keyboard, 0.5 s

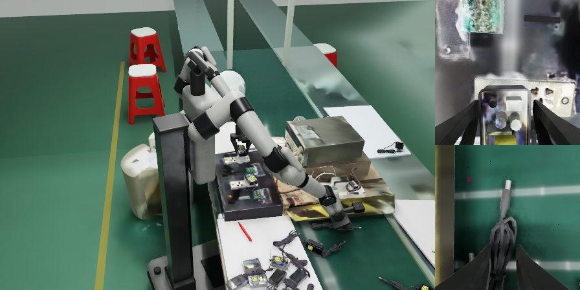R 541 1262 1229, 49 86 16, 11 12 -99, 24. L 121 1164 1643, 5 95 -31, -98 -1 -19, 51. Base. Camera 1277, 0 56 83, 100 0 0

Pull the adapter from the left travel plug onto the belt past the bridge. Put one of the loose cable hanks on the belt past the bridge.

R> f1 w1 x24 L> d1 w1 x51
